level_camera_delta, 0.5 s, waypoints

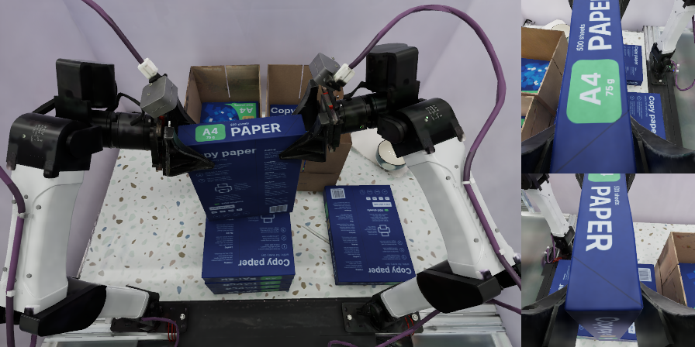R 31 399 320, -98 13 -11, -11 1 99, 48. L -100 403 305, 96 26 11, 11 -1 -99, 48. Camera 851, -1 84 54, 100 2 0

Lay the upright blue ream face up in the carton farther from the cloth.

R500464481511498502458 L501463479511498499459
